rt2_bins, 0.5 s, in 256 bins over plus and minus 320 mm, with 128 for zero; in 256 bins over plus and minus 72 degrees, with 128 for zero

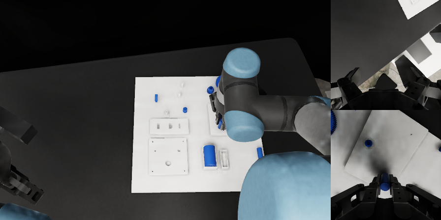R 496 -229 49, -1 0 -100, -94 -34 1, 15. L 330 249 317, 0 -2 -100, -66 -75 1, 85. Camera 116 16 900, 47 -9 -88, -20 -98 0

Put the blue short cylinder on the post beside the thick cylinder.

0 127 129 136 128 128 128 254 128 128 128 128 128 128 0
